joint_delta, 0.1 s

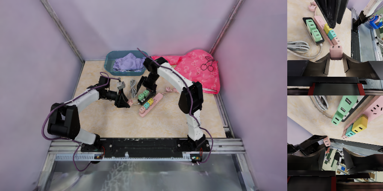R joints 34 122 116 -78 -28 55, 288 13 163, -20 46 -87, -38 -85 -36, 66. L joints -11 89 53 -32 66 37, 247 104 123, -4 -93 -38, -88 -15 46, 41. Camera -107 -21 856, 49 3 -87, 0 -100 -3

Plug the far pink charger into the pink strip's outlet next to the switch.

R509564557479374404500 L495515512494532513485
